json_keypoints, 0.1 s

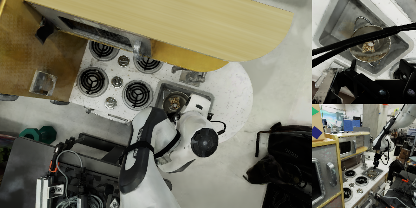R 610 -216 90, 18 13 -97, -64 77 -2, 84. Camera 575 -135 887, 4 1 -100, 32 -95 0
{"arm": {"points": [587.6, -232.0, 206.8, 643.1, -255.7, 90.8, 576.3, -176.0, 89.2]}}

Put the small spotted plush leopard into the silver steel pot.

{"arm": {"points": [580.6, -230.2, 215.0, 634.3, -253.0, 97.8, 568.5, -172.0, 98.4]}}
